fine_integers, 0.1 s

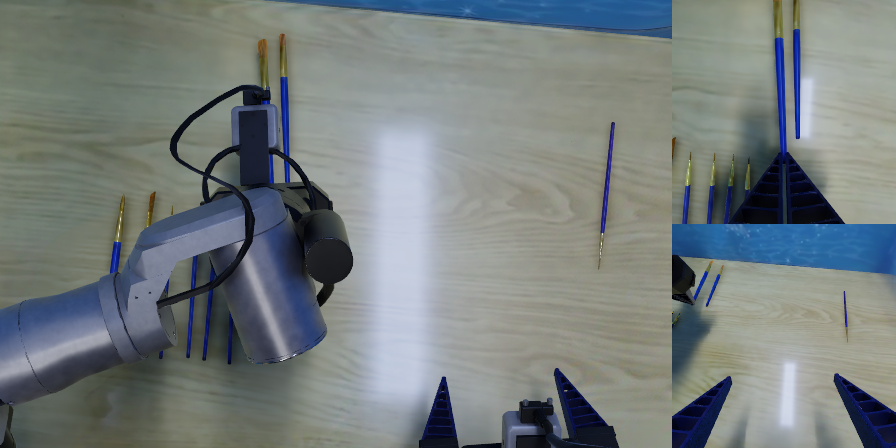R 243 -217 123, 81 13 -57, 17 -98 1, 103. L 411 23 37, 41 8 -91, 17 -99 -1, 5. Camera 244 -62 971, 15 2 -99, 10 -99 0
24340,-21660,12291,-27176,-2480,-14139,10340,41076,2280,3675,-30093,-2534,-6644,528

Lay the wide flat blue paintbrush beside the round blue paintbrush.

24340,-21660,12291,-27176,-2480,-14139,10340,41050,1984,4581,-30183,-2504,-6737,0
